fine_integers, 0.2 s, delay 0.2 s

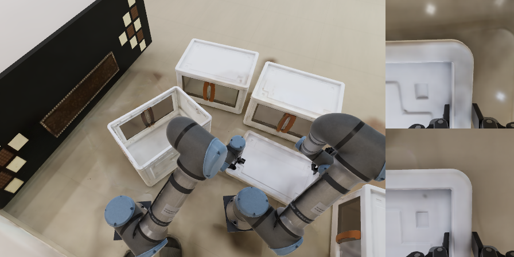R 210 -766 49, 0 0 -100, -57 -82 0, 30. L 331 -286 45, 12 -7 -99, 57 82 1, 30. Camera -192 -31 1280, 53 -2 -85, -6 -100 -2
21045,-76585,4859,29947,-9399,-59,2998,33074,-28597,4488,8968,28679,-532,2992

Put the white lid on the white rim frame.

23412,-74957,18116,30081,-8962,-55,0,33905,-26610,17954,8529,28701,-599,48
